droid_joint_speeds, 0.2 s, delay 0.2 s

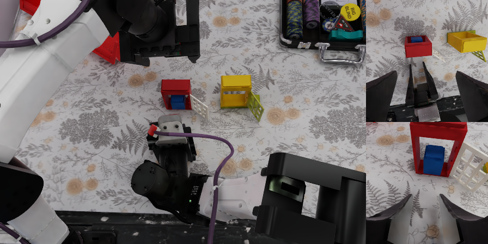R joints 75 121 58 33 67 26, 263 79 36, 98 9 -20, 10 -99 4, 38. L joints -33 107 112 -70 -5 -31, 342 72 210, 40 -17 -90, -5 -99 16, 90. Camera 7 -2 705, 37 8 -92, 2 -100 -8

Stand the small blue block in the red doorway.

[0.13, -0.30, 0.07, -0.56, 0.10, 0.19, 0.59, 0.00, 0.00, 0.00, 0.00, 0.00, 0.00, 0.00]
